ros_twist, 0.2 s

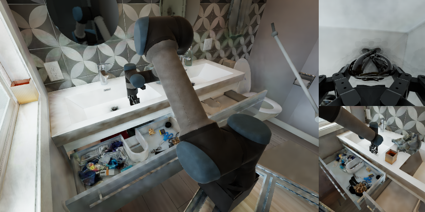R 730 62 -96, -1 0 -100, -100 -8 1, 72. Camera -154 398 522, 71 -44 -55, -53 -85 0

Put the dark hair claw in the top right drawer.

twist: {linear: {x: 0.003, y: -0.003, z: 0.007}, angular: {x: 0.00, y: 0.00, z: 0.00}}
gripper: {position: 0.033}
